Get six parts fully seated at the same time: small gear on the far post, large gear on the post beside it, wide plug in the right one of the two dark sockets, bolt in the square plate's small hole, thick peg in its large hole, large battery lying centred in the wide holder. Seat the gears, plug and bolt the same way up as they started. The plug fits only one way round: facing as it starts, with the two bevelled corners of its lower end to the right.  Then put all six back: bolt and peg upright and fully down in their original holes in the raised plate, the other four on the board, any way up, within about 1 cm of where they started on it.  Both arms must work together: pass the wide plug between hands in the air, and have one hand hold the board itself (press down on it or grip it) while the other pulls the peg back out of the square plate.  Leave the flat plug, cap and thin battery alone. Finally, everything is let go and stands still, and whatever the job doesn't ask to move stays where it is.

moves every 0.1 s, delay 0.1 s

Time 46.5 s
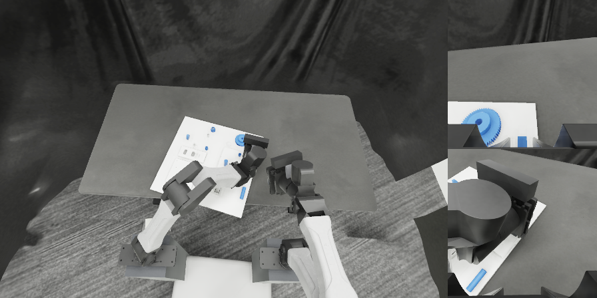C561 R545708337475564573595500532048 L534733385527534590596500471029

hold
hold
L501500499500500500471
L501500499500500500471
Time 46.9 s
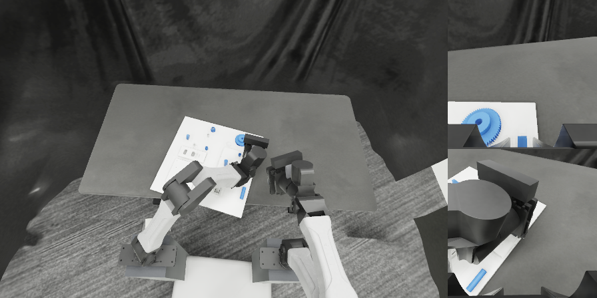C561 R545708337475564573595500532048 L534733385527534590596500471023

L500500499500500500484
L500500500500500500491
L500500500500500500491
L500500500500500500491
L498491500
L496483500
L485468499
L475452497
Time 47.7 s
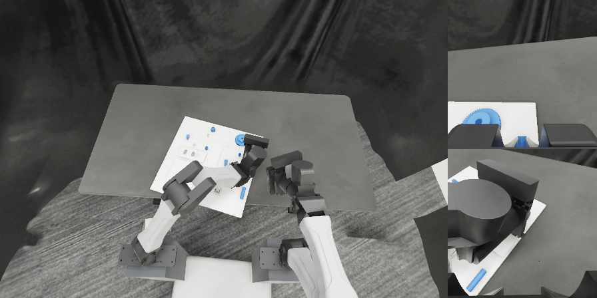C561 R545708337475564573595500532048 L534733385527534590596501471010

L463447497499501499491
L456449497498500498491
L461466496497500499491
L459487492494501501491
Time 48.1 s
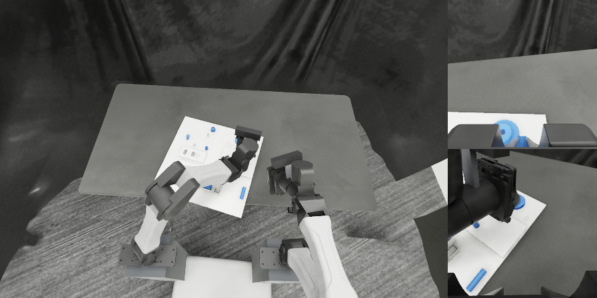C561 R545708337475564573595500532048 L525718385528532591596498472010

L457502488491502502491
L452506485489503501491
L449501487489502499491
L451495489490502497491
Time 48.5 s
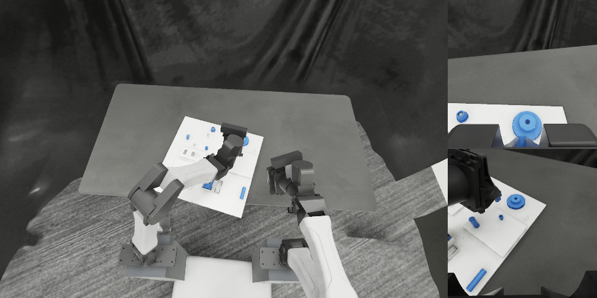C561 R545708337475564573595500532048 L511719384528539588596497471010

L454493488490502496491
L456495486490503496491
L455499484489503497491
L455502482489503497491
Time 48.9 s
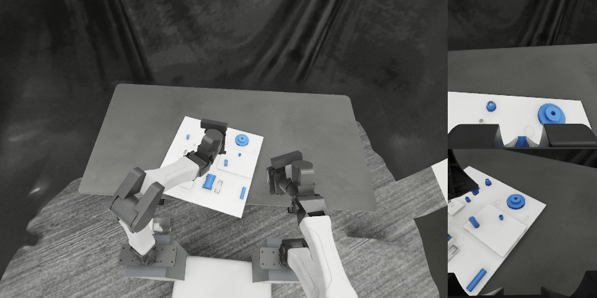C561 R545708337475564573595500532048 L496716384528545585596492472010

L455505482488503497491
L456507481488504497491
L457508482489504497491
L464515481490504498491
